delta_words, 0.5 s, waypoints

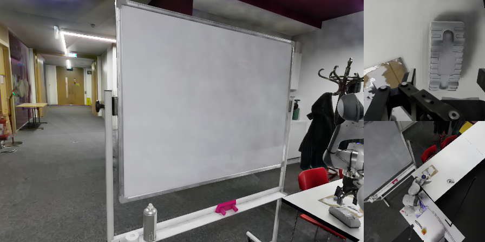R 919 568 996, 0 100 1, -99 0 -10, 88. Camera 659, 1 15 99, 100 -4 0

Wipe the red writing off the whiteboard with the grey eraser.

R left 7 up 51 near 6 tipnear 1 cw 1 open 1
